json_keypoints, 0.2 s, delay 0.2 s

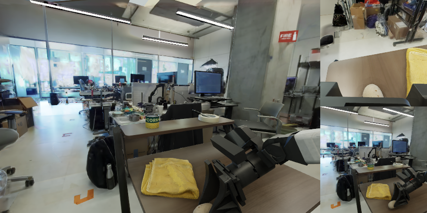R 585 234 26, 18 87 -46, 98 -21 -2, 37. Camera 361 471 342, 90 -40 -18, -40 -92 3
{"arm": {"points": [563.5, 129.7, 81.4, 556.7, 240.1, 26.6, 612.9, 227.9, 25.4]}}

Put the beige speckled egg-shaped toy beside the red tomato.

{"arm": {"points": [563.9, 130.4, 82.6, 562.0, 239.4, 27.4, 606.9, 230.0, 26.3]}}
